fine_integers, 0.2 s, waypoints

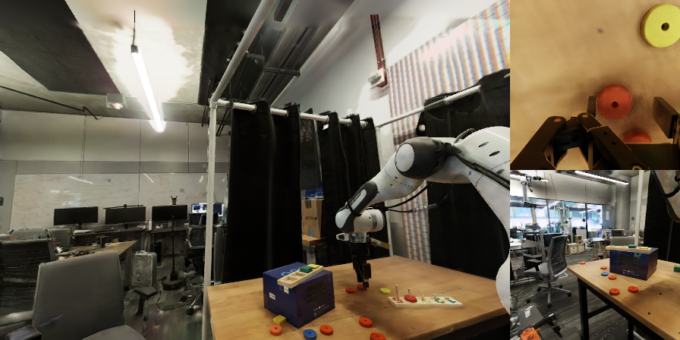R 623 -266 26, -2 1 -100, -87 49 2, 54. Camera -57 508 389, 90 -40 15, -40 -92 -5
62299,-26610,2587,15796,-27047,-285,5387

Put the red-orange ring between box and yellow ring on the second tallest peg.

63035,-26938,1411,15882,-27014,43,5413
